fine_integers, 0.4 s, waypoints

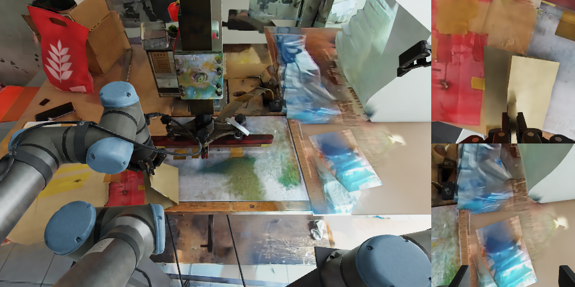R 374 -418 400, 45 -3 -89, -2 -100 2, 88. L 219 253 101, 0 0 -100, 42 -91 0, 9. Camera -138 -6 739, 61 8 -79, 12 -99 -1
37429,-41840,40023,30343,-297,7220,8759,21921,25288,10063,-30644,-6831,-59,902

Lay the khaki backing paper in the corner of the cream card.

37430,-41839,40026,30343,-297,7221,8760,22460,27654,25429,-31198,-3713,29,0
